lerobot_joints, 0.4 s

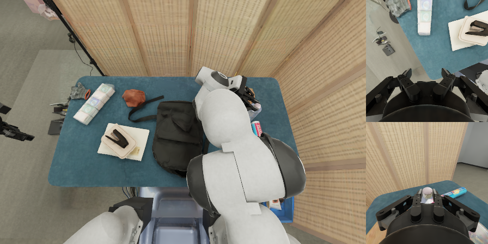R joints 36 43 -30 -95 -42 95 87, 589 -351 187, -25 -91 -33, -96 27 -2, 29. L joints 46 -1 4 -125 0 124 26, 341 656 250, 0 0 -100, -36 -93 0, 85. Camera 224 -11 835, 36 2 -93, 8 -100 1
{"right_j1.pos": 35.8, "right_j2.pos": 42.8, "right_j3.pos": -30.1, "right_j4.pos": -94.9, "right_j5.pos": -42.4, "right_j6.pos": 95.0, "right_j7.pos": 87.3, "right_grip.pos": 34, "left_j1.pos": 45.6, "left_j2.pos": -1.0, "left_j3.pos": 3.9, "left_j4.pos": -125.0, "left_j5.pos": 0.2, "left_j6.pos": 124.1, "left_j7.pos": 25.7, "left_grip.pos": 100}

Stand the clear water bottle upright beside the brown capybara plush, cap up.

{"right_j1.pos": 34.6, "right_j2.pos": 43.9, "right_j3.pos": -29.1, "right_j4.pos": -92.8, "right_j5.pos": -40.5, "right_j6.pos": 94.4, "right_j7.pos": 87.0, "right_grip.pos": 0, "left_j1.pos": 45.6, "left_j2.pos": -1.0, "left_j3.pos": 3.9, "left_j4.pos": -125.0, "left_j5.pos": 0.2, "left_j6.pos": 124.1, "left_j7.pos": 25.7, "left_grip.pos": 100}
